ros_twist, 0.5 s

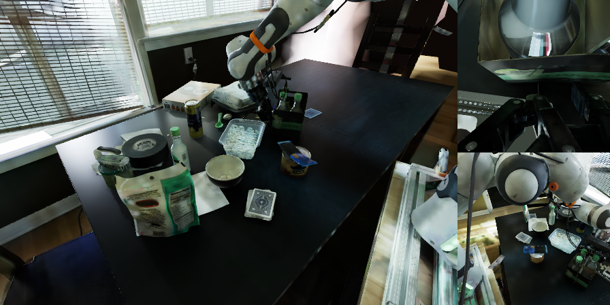R 568 -251 25, -43 -14 -89, -31 95 1, 33. Camera 192 502 480, 51 -63 -59, -79 -61 -4

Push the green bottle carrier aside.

twist: {linear: {x: -0.038, y: -0.012, z: 0.000}, angular: {x: 0.00, y: 0.00, z: 0.00}}
gripper: {position: 0.034}
